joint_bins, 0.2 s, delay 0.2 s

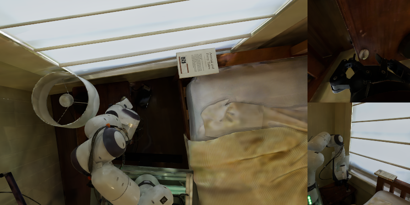R joints 43 58 -22 -129 -36 197 75, 435 187 -214, 20 -3 -98, 10 99 -1, 76. Camera 395 -7 1348, 5 0 -100, 6 -100 0

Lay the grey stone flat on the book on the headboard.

125 133 129 135 128 129 127 220
